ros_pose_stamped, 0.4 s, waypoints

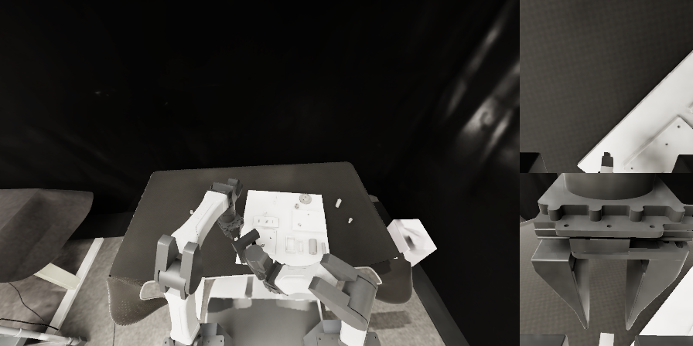R 316 111 70, 79 56 -26, 58 -82 1, 10. L 340 126 106, 10 7 -99, 58 -82 0, 32. Camera -58 20 865, 70 0 -72, -2 -100 -2
right_pose: {position: {x: 0.3163, y: 0.1114, z: 0.0705}, orientation: {x: -0.756, y: -0.242, z: -0.581, w: 0.181}}
right_gripper: {position: 0.0097}
left_pose: {position: {x: 0.3399, y: 0.1256, z: 0.1061}, orientation: {x: -0.951, y: -0.302, z: -0.057, w: 0.020}}
left_gripper: {position: 0.0319}

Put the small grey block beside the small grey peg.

right_gripper: {position: 0.0000}
left_pose: {position: {x: 0.3417, y: 0.1249, z: 0.0862}, orientation: {x: -0.952, y: -0.301, z: -0.058, w: 0.019}}
left_gripper: {position: 0.0317}
